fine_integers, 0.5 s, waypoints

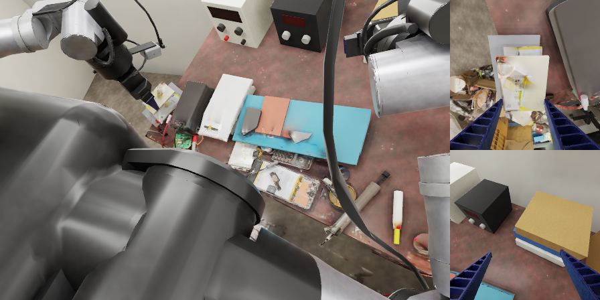R 448 -322 224, 79 21 -57, 27 -96 2, 103. L 315 249 74, 0 0 -100, -45 -89 0, 63. Camera 16 -334 705, 28 43 -86, 32 -88 -34
44775,-32227,22375,-26590,-3813,-14004,10340,31453,24931,7384,-30532,7328,-56,6283

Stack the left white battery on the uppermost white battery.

44775,-32227,22374,-26590,-3813,-14004,10340,31453,24931,6184,-30544,7314,-38,5054
